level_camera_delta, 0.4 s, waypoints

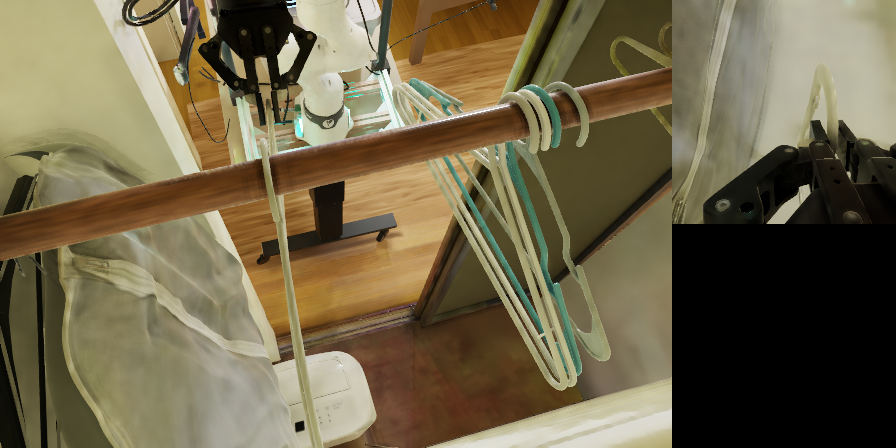R -78 482 368, 11 70 -71, 99 0 15, 9. Camera 1394, 0 91 42, 100 0 0

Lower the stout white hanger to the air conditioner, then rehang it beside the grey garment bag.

R499498501501501500491
